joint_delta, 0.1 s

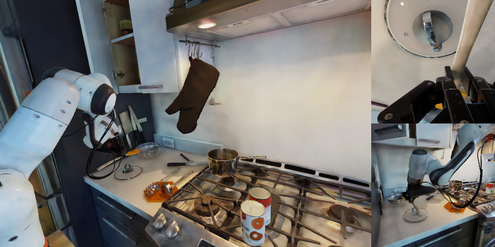R joints 0 40 44 -105 -75 143 81, 571 439 122, 46 8 -89, -15 99 1, 18. Camera -9 -575 573, 75 61 -25, 61 -79 -9

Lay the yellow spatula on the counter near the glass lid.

R584571466589498469512482
